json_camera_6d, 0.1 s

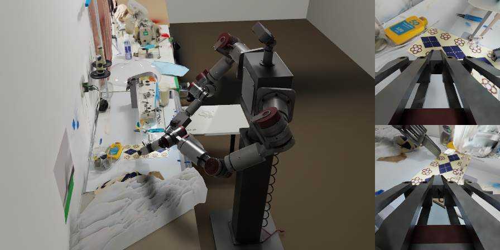R -141 95 2034, -67 74 -12, -61 -45 65, 0. L -249 145 1961, -45 21 87, 79 -35 49, 0. Camera 1263, 0 -83 -56
{"right": {"position": [-0.141, 0.095, 2.034], "rotation": [-0.427, -0.510, -0.747, -0.611, -0.446, 0.654], "gripper": 0.000}, "left": {"position": [-0.249, 0.145, 1.961], "rotation": [-0.407, -0.913, 0.005, 0.795, -0.352, 0.495], "gripper": 0.000}}

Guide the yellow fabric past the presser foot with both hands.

{"right": {"position": [-0.141, 0.095, 2.034], "rotation": [-0.427, -0.510, -0.747, -0.611, -0.446, 0.654], "gripper": 0.000}, "left": {"position": [-0.249, 0.145, 1.961], "rotation": [-0.407, -0.913, 0.005, 0.795, -0.352, 0.495], "gripper": 0.000}}
